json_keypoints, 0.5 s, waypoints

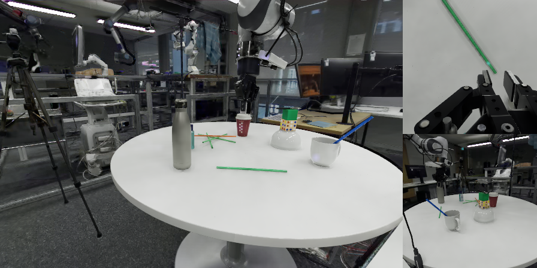R 569 125 218, -11 11 -99, -24 96 13, 23. Camera 85 620 312, 81 -52 -26, -54 -84 1
{"arm": {"points": [583.2, 112.0, 336.6, 574.5, 104.4, 215.2, 564.3, 146.0, 221.1]}}

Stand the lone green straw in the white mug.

{"arm": {"points": [557.4, 146.3, 207.2, 573.9, 131.3, 87.3, 539.9, 159.2, 87.2]}}
